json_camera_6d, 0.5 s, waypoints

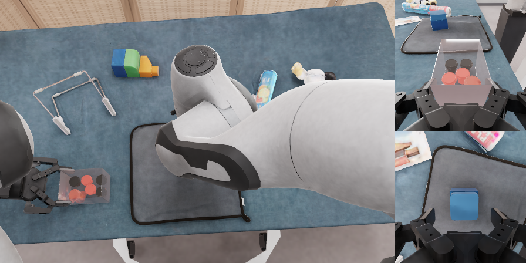R -2 12 806, 0 38 92, 32 87 -36, 85. L -334 143 826, 87 15 48, 5 92 -38, 74. Camera 872, 0 -38 -93
{"right": {"position": [-0.002, 0.012, 0.806], "rotation": [0.947, -0.297, 0.123, 0.321, 0.874, -0.364], "gripper": 0.085}, "left": {"position": [-0.334, 0.143, 0.826], "rotation": [0.495, -0.357, -0.792, 0.054, 0.923, -0.382], "gripper": 0.074}}

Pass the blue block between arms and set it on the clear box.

{"right": {"position": [-0.001, 0.032, 0.858], "rotation": [0.944, -0.304, 0.126, 0.329, 0.871, -0.364], "gripper": 0.085}, "left": {"position": [-0.336, 0.140, 0.817], "rotation": [0.495, -0.357, -0.792, 0.054, 0.923, -0.382], "gripper": 0.085}}
